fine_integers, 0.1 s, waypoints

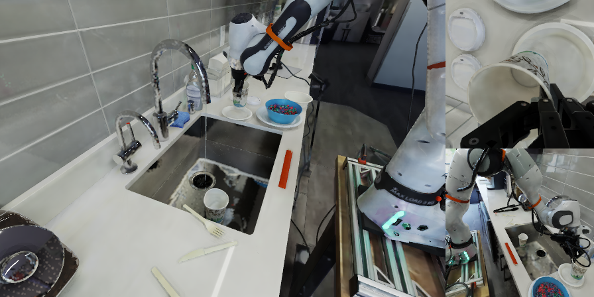R 580 -357 291, 7 -40 -91, -14 90 -40, 7. Camera 302 552 685, 28 -75 -60, -92 -39 6
58038,-35720,29126,-2301,30228,-6365,730

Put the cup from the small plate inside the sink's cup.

56876,-35241,32001,-2503,30628,-5028,711
